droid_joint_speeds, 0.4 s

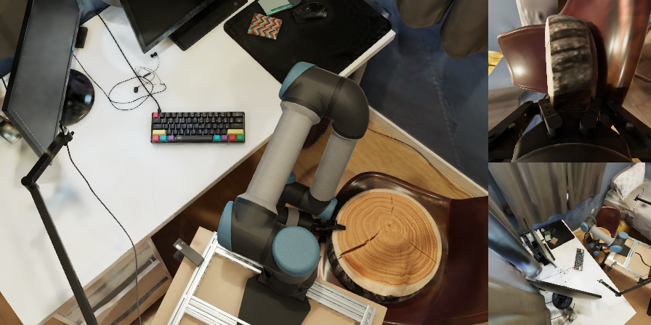R joints -181 -11 127 -66 155 -43, -91 -239 -202, -91 -26 -33, 31 9 -95, 68. Camera -20 354 1603, 16 -35 -92, -91 -41 0

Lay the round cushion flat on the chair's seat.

[0.01, 0.00, -0.03, 0.09, 0.02, 0.06, 0.00]
